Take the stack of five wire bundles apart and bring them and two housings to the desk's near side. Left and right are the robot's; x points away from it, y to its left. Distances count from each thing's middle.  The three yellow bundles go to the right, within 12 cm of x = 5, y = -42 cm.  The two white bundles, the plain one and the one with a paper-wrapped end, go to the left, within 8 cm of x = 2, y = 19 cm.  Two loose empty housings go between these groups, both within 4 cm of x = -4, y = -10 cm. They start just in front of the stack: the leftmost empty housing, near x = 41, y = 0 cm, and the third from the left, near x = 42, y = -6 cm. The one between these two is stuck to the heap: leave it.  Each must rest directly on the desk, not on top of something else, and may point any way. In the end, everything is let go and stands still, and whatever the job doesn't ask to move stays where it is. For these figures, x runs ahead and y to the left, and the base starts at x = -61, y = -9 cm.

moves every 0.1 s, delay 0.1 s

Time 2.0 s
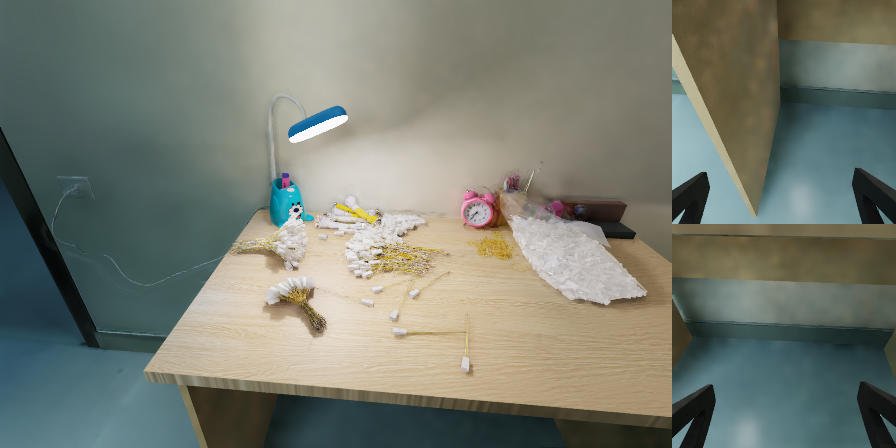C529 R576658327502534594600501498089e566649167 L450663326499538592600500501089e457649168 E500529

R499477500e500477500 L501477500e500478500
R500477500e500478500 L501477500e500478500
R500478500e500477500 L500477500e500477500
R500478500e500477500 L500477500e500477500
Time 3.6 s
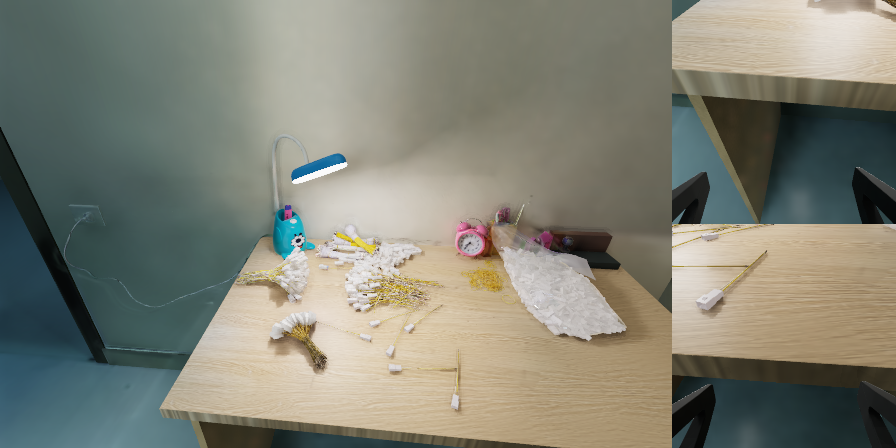C529 R575660328500534594600501500089e568651169 L449665326498538592600500503089e458651167 E500529

R500477500e500477500 L500477500e500477500
R500477500e500477500 L500477500e500477500
R500477500e500477500 L500477500e500477500
R500477500e500477500 L500477500e500477500
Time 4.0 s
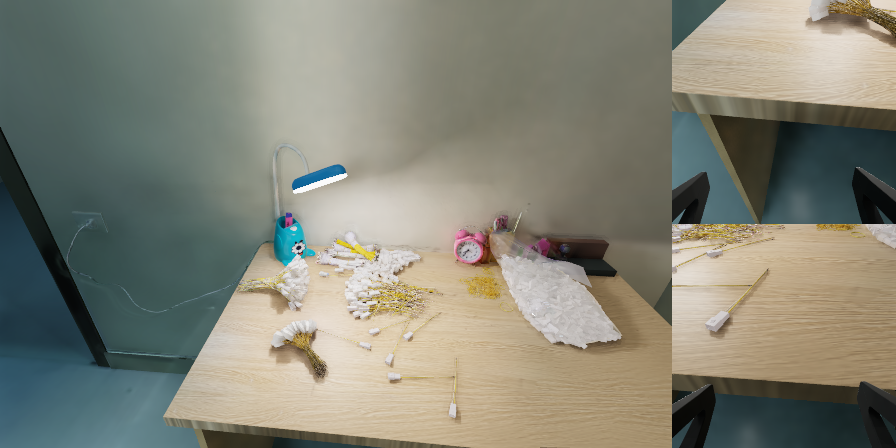C529 R580654330501534594600501499089e572645171 L454659329498538592600500502089e462645170 E500529

R500477500e500477500 L500477500e500477500
R500478500e500478500 L500478500e500477500
R500478500e500478500 L500478500e500478500
R500477500e500478500 L500477500e500477500
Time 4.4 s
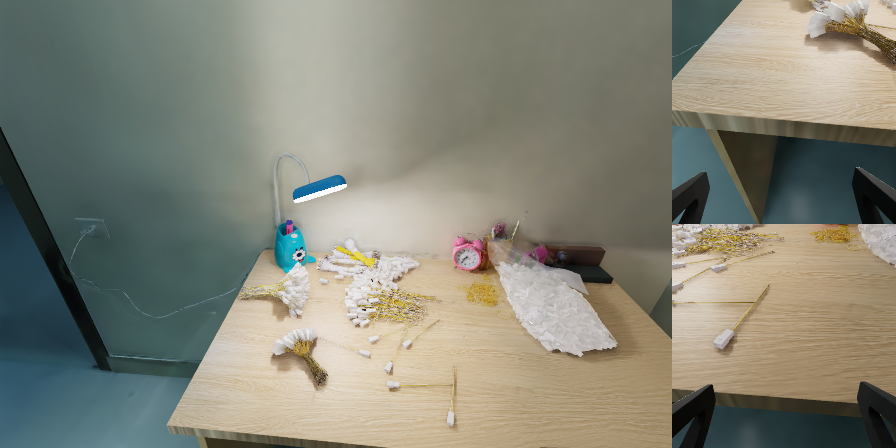C529 R576656330502534594600501498089e565647171 L449661330499538592600500501089e456647172 E500529

R500477500e500477500 L500477500e500477500
R500477500e500477500 L500477500e500477500
R500477500e500477500 L500477500e500477500
R500477500e500477500 L500477500e500477500
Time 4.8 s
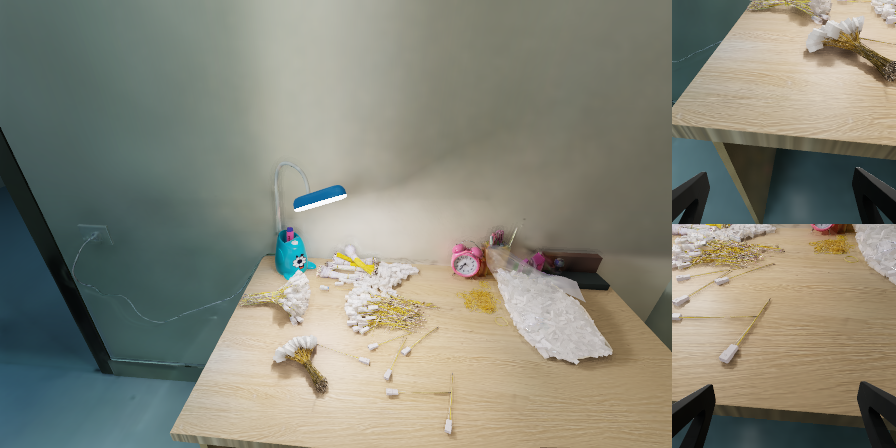C529 R577658330500534594600501499089e569649171 L451663328498538592600500502089e460648170 E500529

R500477500e500477500 L500477500e500477500
R500477500e500477500 L500477500e500477500
R500477500e500477500 L500477500e500477500
R500478500e500477500 L500477500e500477500
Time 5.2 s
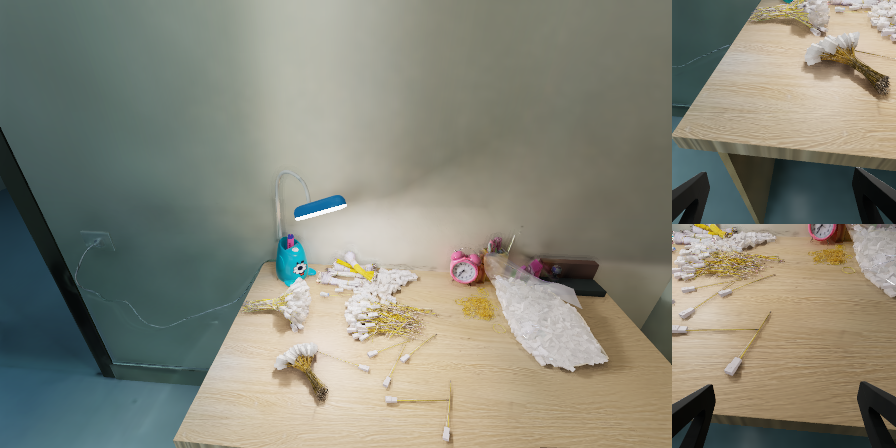C529 R576659327501534594600501499089e567650168 L450664326499538592600500502089e458650167 E500529

R500477500e500477500 L500477500e500477500
R500477500e500478500 L500477500e500477500
R500477500e500478500 L500477500e500477500
R500477500e500478500 L500477500e500477500
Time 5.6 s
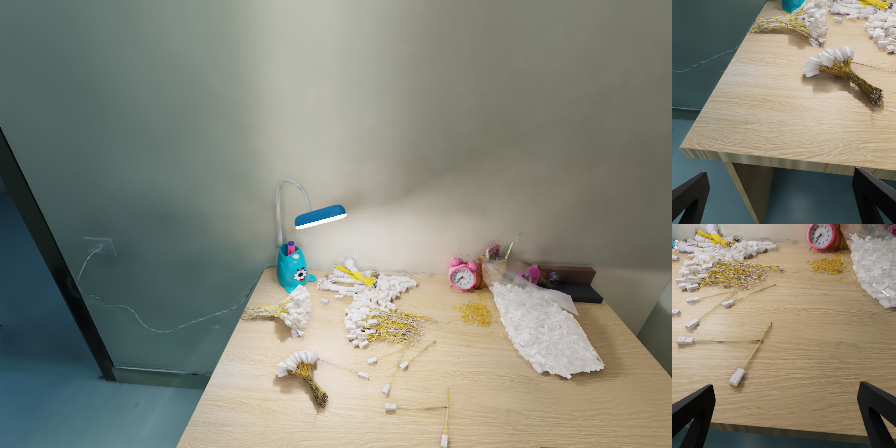C529 R576658328502534594600501498089e566649168 L450663328499538592600500501089e457649169 E500529

R500483500e500483500 L500483500e500483500
R500491500e500490500 L500490500e500490500
R500497500e500495500 L500497500e500495500
Re500497500 Le500497500
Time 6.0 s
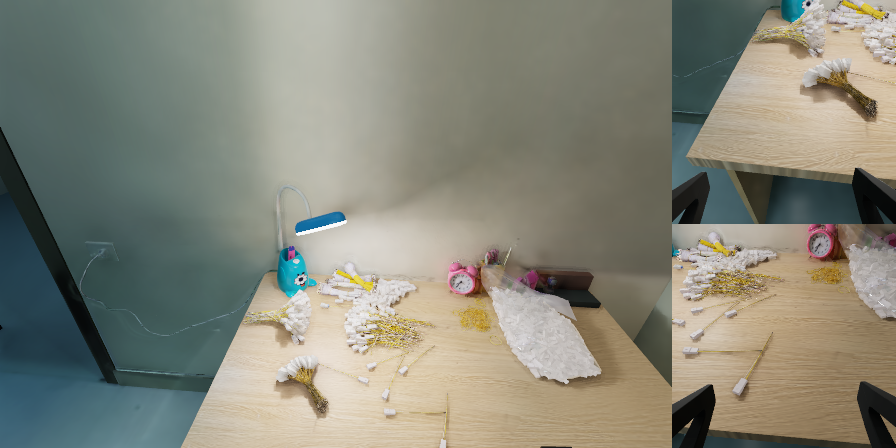C529 R574659328501534594600501499089e566651169 L448664327499538593600500502089e457651168 E500529

Re500498500 Le500497500
Re500497500 Le500497500
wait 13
E499671
E499671
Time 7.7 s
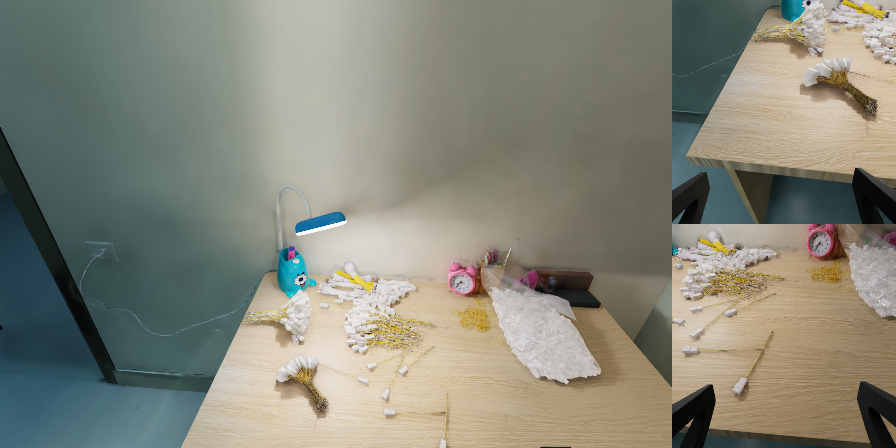C529 R575659327501534594600501499089e567651168 L449664326499538593600500502089e457650167 E500533

E500629
E500555
E500510
hold
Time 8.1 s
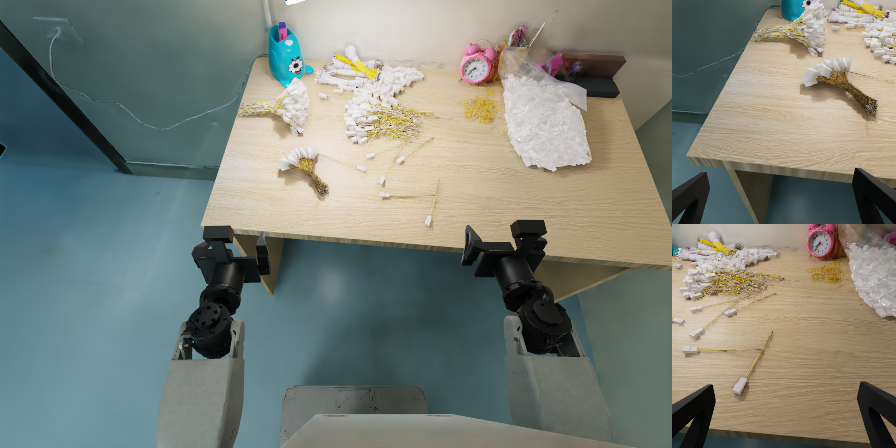C563 R575651324500534594600501500089e568642164 L449656321497538593600500503089e459642162 E500563

hold
B505500501
B510500501
L500498500 B515500500
B518499500
B519499500
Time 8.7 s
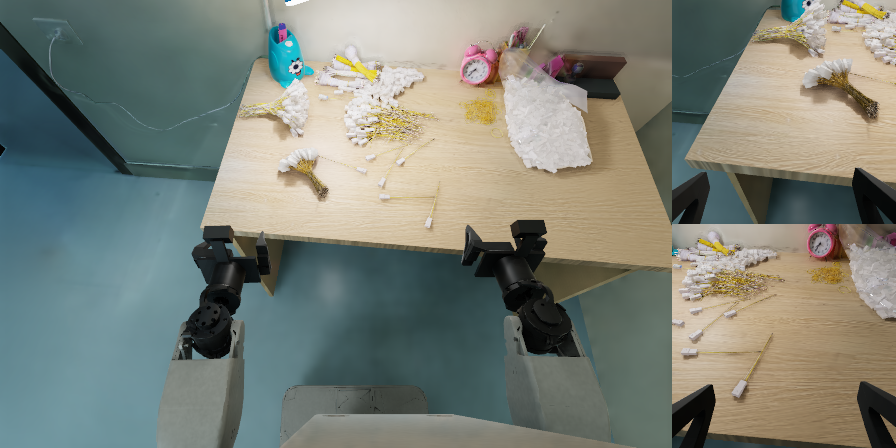C563 R575651324500534594600501500089e568642165 L449656322497538593600500503089e459642163 E500563

B520499500
B520499500
B520499500
B520499500
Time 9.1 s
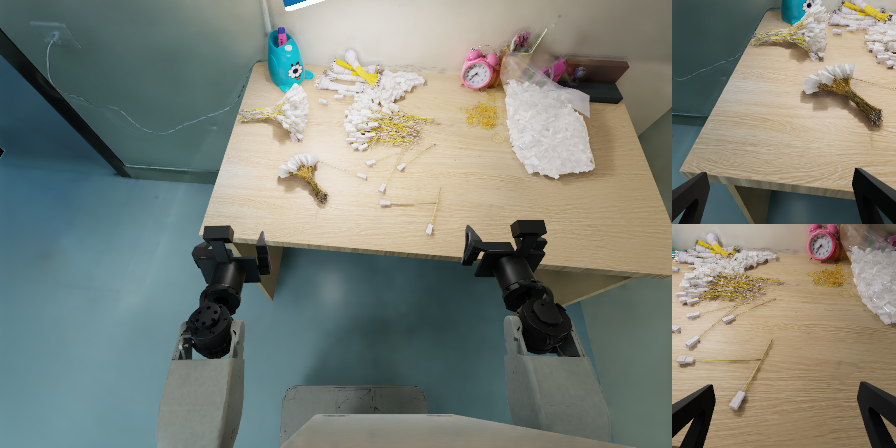C563 R577647325501534594600501499089e569639166 L451652324499538593600500502089e459638165 E500563

B519499500
B519499500
B519498500
B520498500
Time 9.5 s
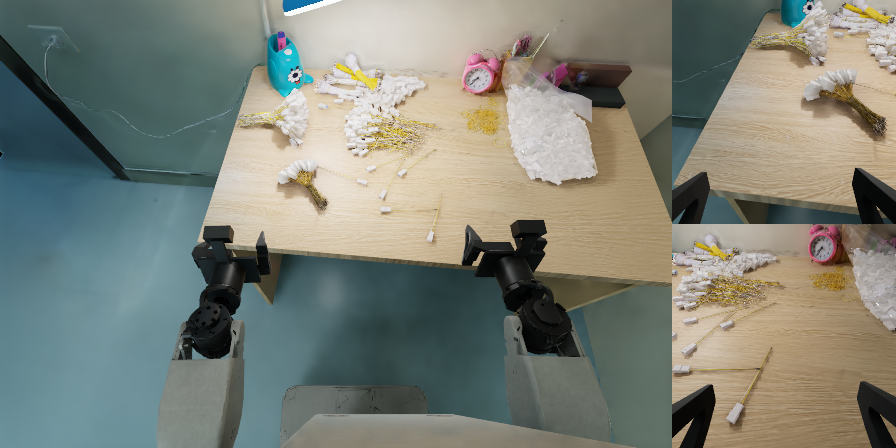C563 R577650322501534594600501499089e568642162 L451655321499538593600500501089e459641162 E500563

B520498500
B520498500
B520498500
B520498500
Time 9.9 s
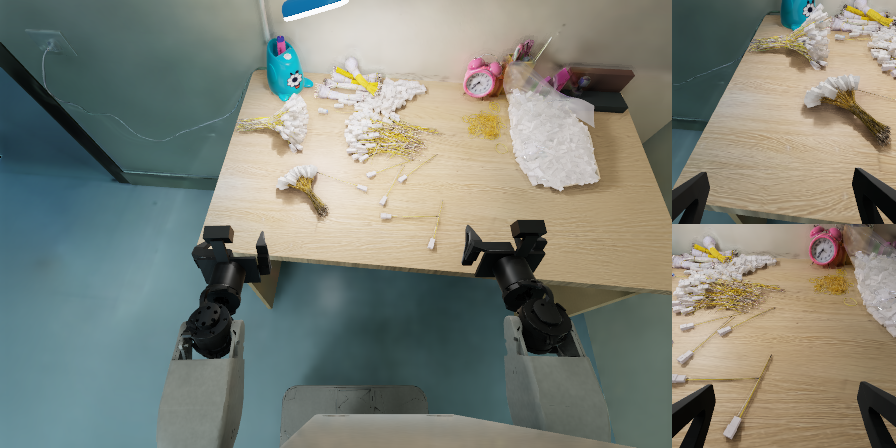C562 R572648329499534594600501500089e566639169 L446653326497538593600500503089e457639167 E500563

B519498500
B519497500
B519497500
B520497500
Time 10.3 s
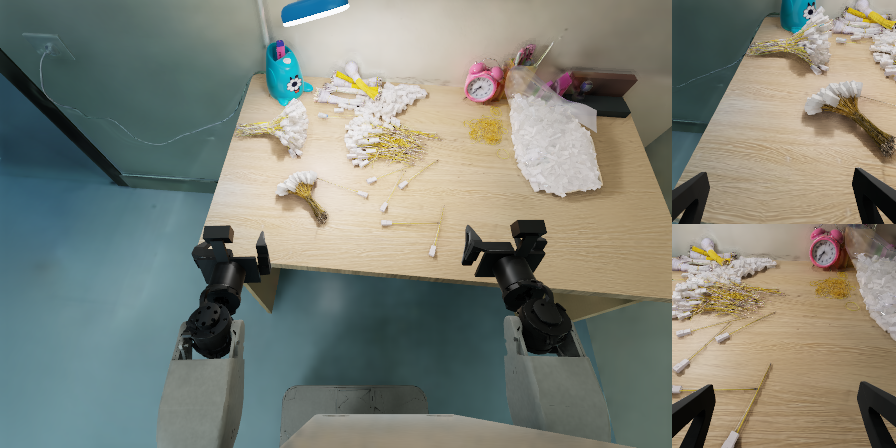C564 R575650323500534594600501500089e568642164 L449655321498538593600500503089e459641162 E500563

B520497500
B520497500
B520497500
B520497500
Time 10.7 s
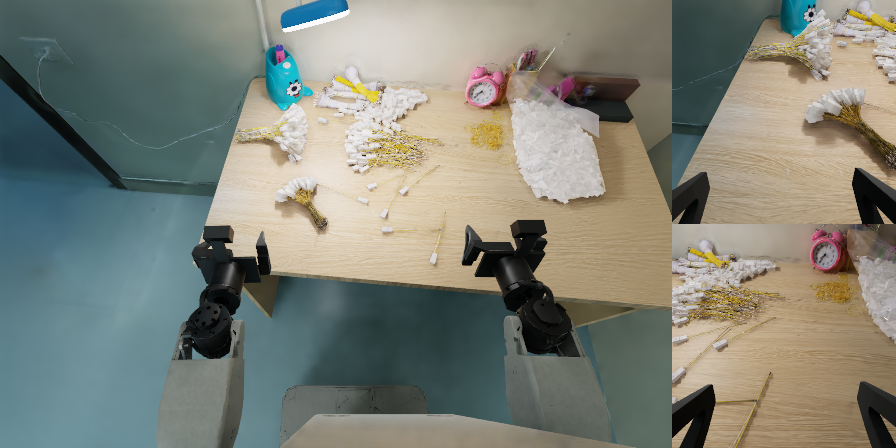C563 R578644325500534594600501500089e571636165 L452649322498538593600500503089e461635164 E500563

B519497500
B519496500
B519496500
B520496500
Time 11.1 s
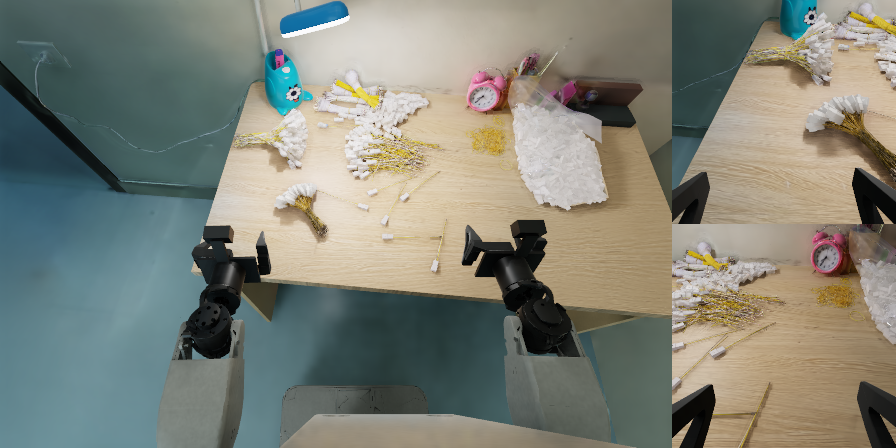C563 R576649328500534594600501499089e568641169 L450654326498538593600500502089e459640168 E500563

B520496500
B520496500
B520496500
B520496500
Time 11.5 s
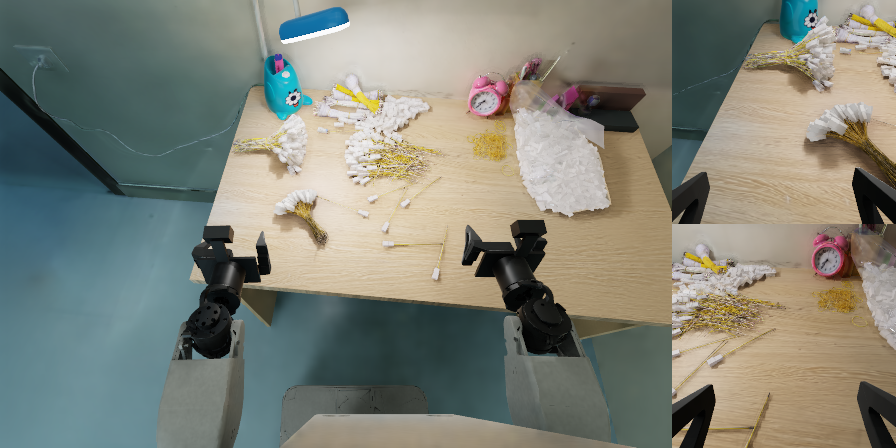C563 R577648325500534594600501500089e570640165 L451654322498538593600500503089e461640164 E500563

B519495500
B519495500
B519495500
B520495500
